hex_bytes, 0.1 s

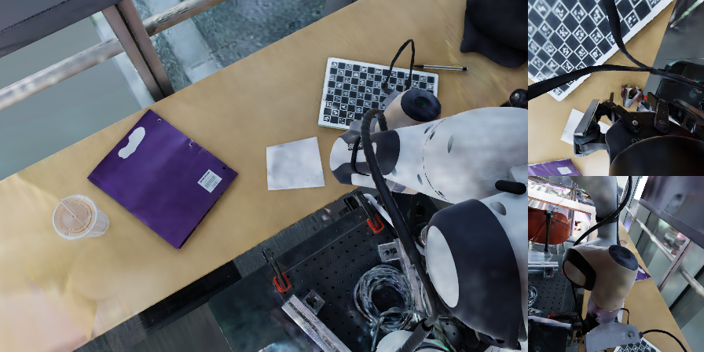R 266 970 279, -1 100 -2, 66 -1 -75, 72. Camera 989, 0 97 25, 100 0 0

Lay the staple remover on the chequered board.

800800800800800800266
